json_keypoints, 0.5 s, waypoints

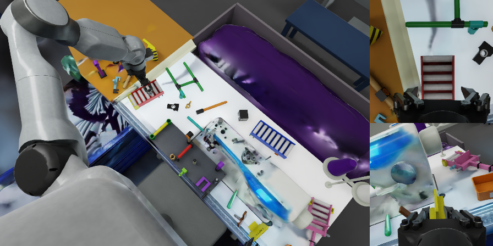R 255 -300 48, 87 5 -48, -11 -95 -30, 30. L 386 492 66, 6 -2 -100, -23 -97 1, 89. Camera 137 -34 1086, 24 25 -94, 73 -69 0
{"right": {"points": [150.1, -306.3, 105.7, 257.7, -275.9, 55.3, 252.2, -323.6, 40.0]}, "left": {"points": [378.5, 494.3, 185.7, 373.6, 438.6, 66.3, 398.5, 545.1, 65.7]}}

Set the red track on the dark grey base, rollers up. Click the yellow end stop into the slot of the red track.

{"right": {"points": [198.8, -302.6, 77.5, 306.6, -271.8, 27.8, 301.4, -319.3, 12.5]}, "left": {"points": [379.6, 495.8, 126.4, 374.2, 440.3, 6.9, 398.2, 547.0, 6.3]}}
